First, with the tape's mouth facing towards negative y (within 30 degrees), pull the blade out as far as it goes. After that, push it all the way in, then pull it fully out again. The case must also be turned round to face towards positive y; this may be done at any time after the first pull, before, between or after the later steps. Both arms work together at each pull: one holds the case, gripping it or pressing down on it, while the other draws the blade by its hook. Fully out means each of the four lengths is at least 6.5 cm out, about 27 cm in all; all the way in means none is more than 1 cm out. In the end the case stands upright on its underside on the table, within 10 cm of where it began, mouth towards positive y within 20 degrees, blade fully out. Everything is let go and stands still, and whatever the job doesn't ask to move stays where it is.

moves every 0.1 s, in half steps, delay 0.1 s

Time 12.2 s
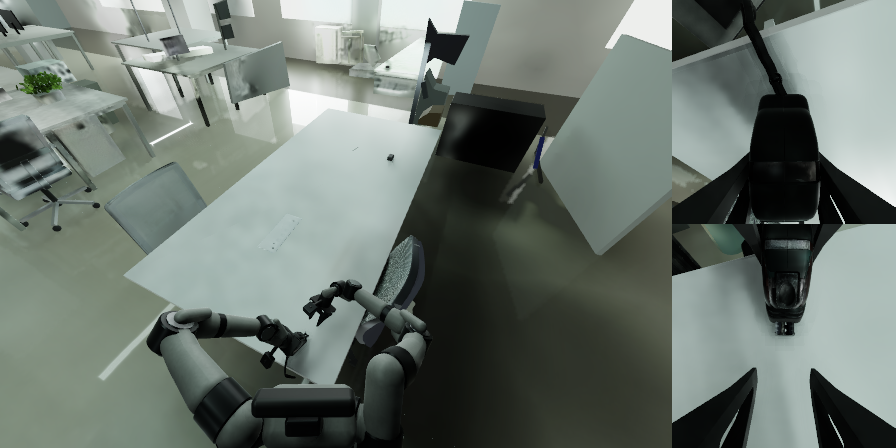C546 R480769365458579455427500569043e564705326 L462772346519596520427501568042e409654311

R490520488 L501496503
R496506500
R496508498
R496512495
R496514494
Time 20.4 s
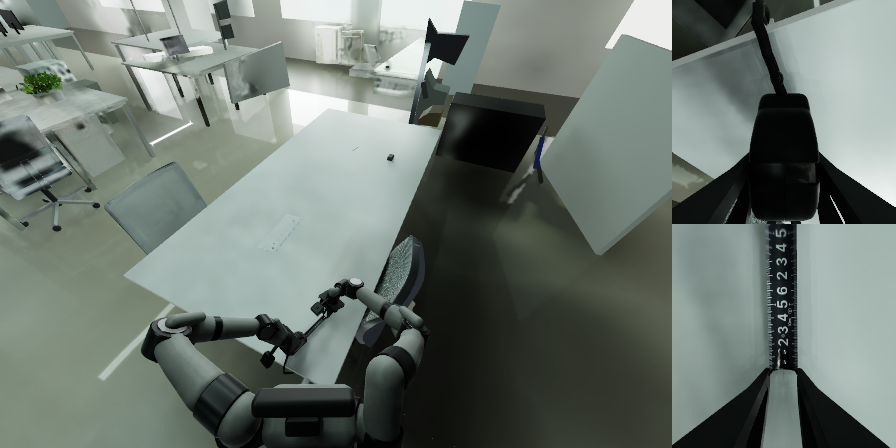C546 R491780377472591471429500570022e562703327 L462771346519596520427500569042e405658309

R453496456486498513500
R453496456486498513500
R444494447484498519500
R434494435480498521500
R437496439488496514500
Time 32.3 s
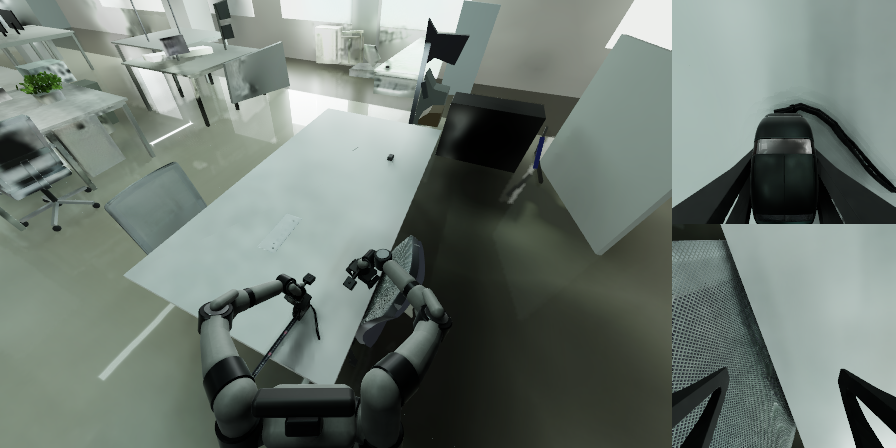C546 R532752404500600500425500566089e569677326 L468772390512597520586500448042e422676330

Re495490502 L507498513502492501490
Re495490502 L512494517504492497490
L506496514504490500490
R499496502 L503498508503494499490e519484503
L503500504e517484502
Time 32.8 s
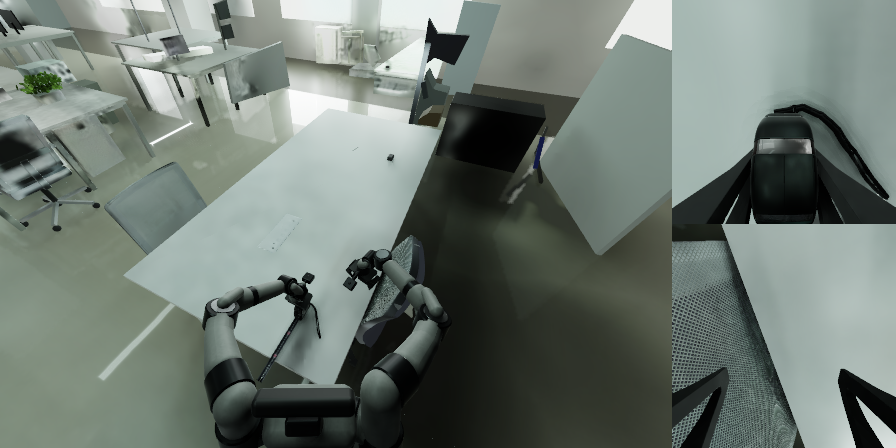C546 R532753403500600500425501566089e569676326 L468773391511597522590500456042e425674331

L504494506
L506490510
L506492510
L504496506
L503498504
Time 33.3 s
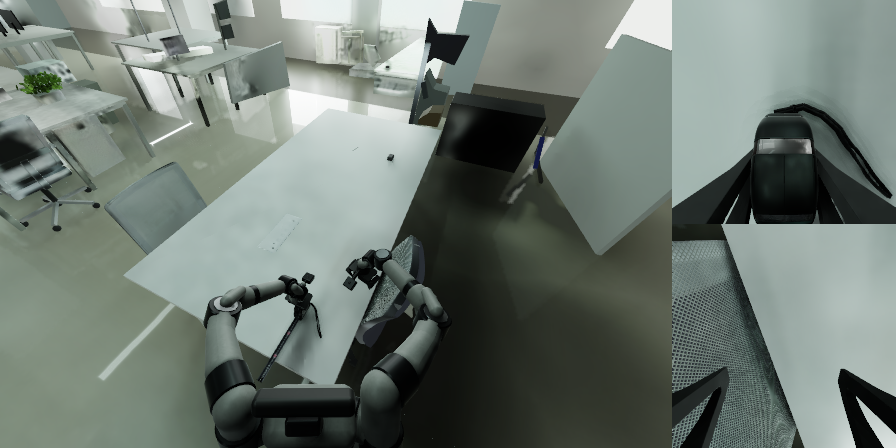C546 R532752404500600500425500566089e569676326 L468773391511597522590500456042e427672331

hold
hold
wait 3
L500504500
L500508500
L499512497
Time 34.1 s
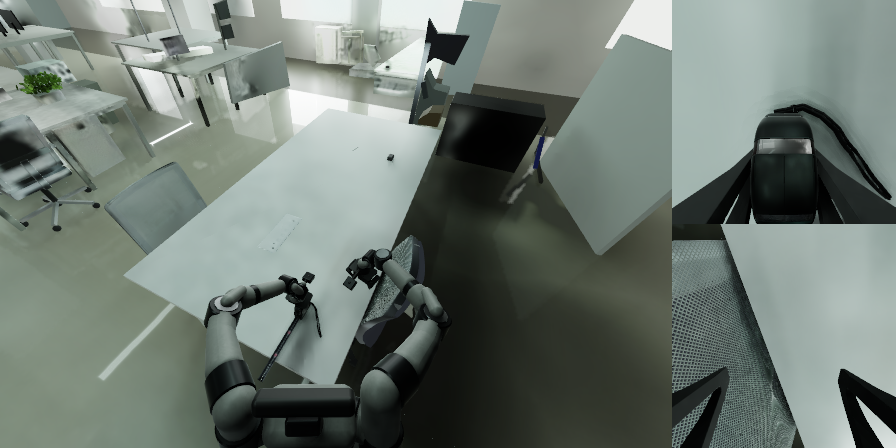C546 R532752404500600500425500566089e569676326 L468773392511597522590500456042e427672331

L500516496e523488503
L500516496e529484504
L502512496
L499514497
L500500500
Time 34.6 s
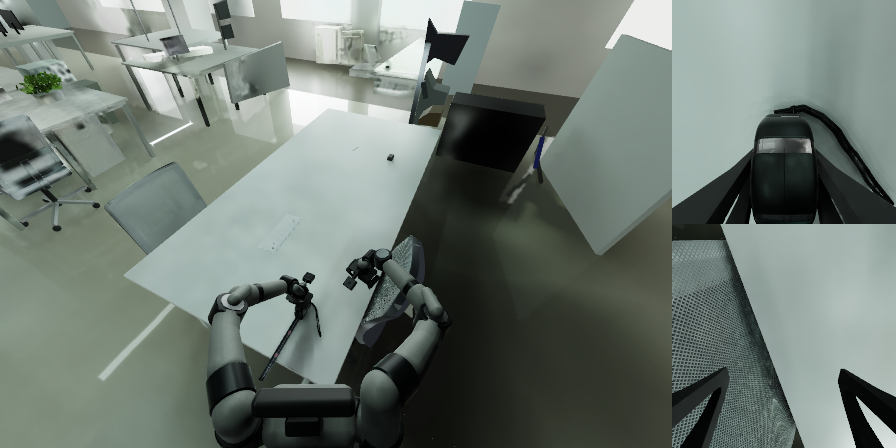C546 R532752404500600500425500566089e569676326 L468774392511597523590500456042e431670332

L500500500
L500506496
L498506495
L498506495498500499519
L500506496500500500519
L498506495499500502514
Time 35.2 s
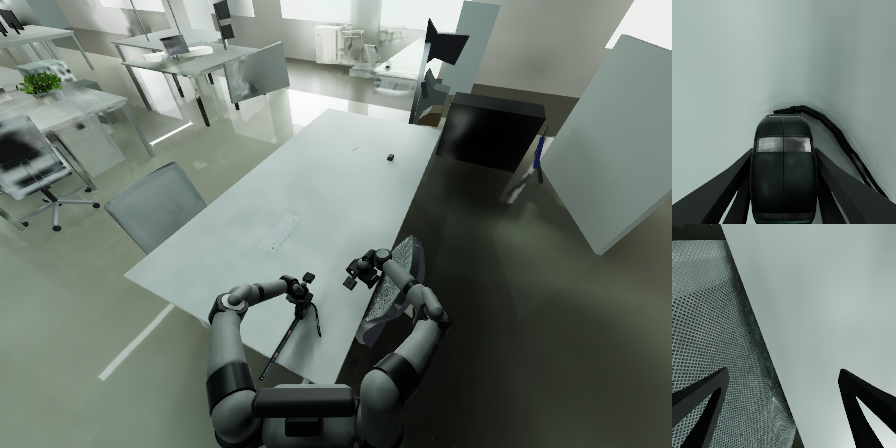C546 R532752404500600500425500566089e569676326 L469774392511597523590500456051e431670332

L496506494
L498506495
L500504496
L499504497
L500484496500500500518
L498466495500500500518
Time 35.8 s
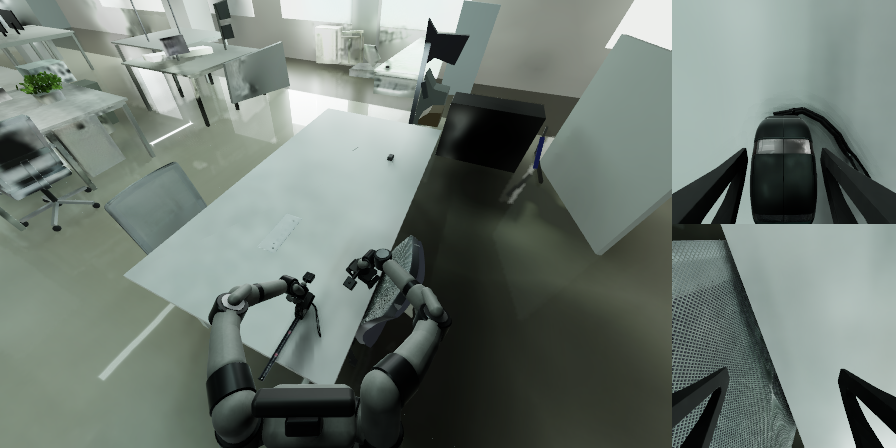C546 R532752404500600500425500566089e569676326 L469774392512597523590500456063e431669331

L496444491501504498523
L483428494504504500515e495432475
L484424492505508498508e495426470
L494424495509514496500
L498442499506510496500
